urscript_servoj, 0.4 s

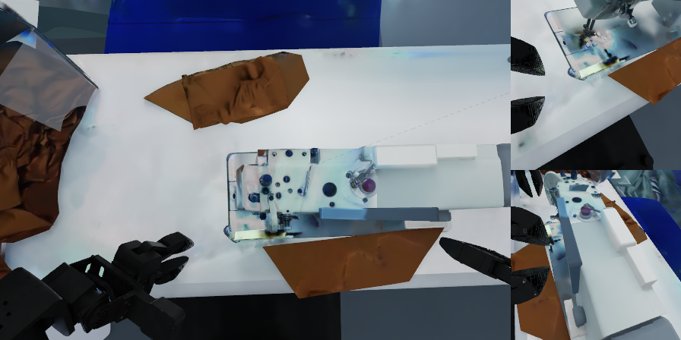R joints 44 -53 -52 -126 -152 65 -51, 278 -297 250, 37 49 -79, -16 -80 -57, 28. L joints -49 78 -92 -144 -5 33 -31, 253 128 85, 14 -47 -87, -88 34 -33, 27. Camera 321 20 862, 11 -3 -99, 0 -100 3
servoj([0.7715, -0.9200, -0.9141, -2.2030, -2.6497, 1.1342, -0.8845]) # right
rq_move(178) # right
servoj([-0.8593, 1.3649, -1.6072, -2.5192, -0.0891, 0.5773, -0.5480]) # left
rq_move(180) # left

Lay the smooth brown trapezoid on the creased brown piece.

servoj([0.8091, -0.9013, -0.9212, -2.2267, -2.6314, 1.1063, -0.9385]) # right
rq_move(177) # right
servoj([-0.7836, 1.2877, -1.5465, -2.5267, -0.2160, 0.6267, -0.6661]) # left
rq_move(179) # left
